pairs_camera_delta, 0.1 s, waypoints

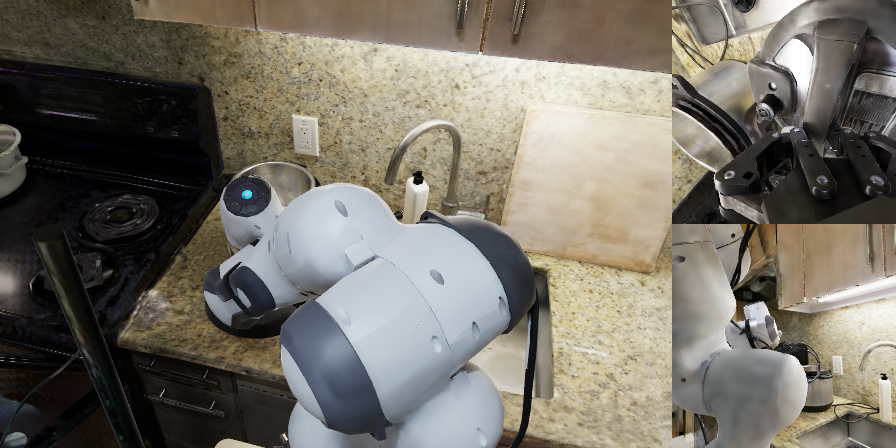R -151 82 1096, -7 35 94, -50 80 -33, 26. Camera 1098, 0 -78 -62

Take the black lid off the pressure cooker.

position x=-1 y=+51 z=+62 rotation rx=+1.9 ry=-0.3 rz=+1.1 grip=-26
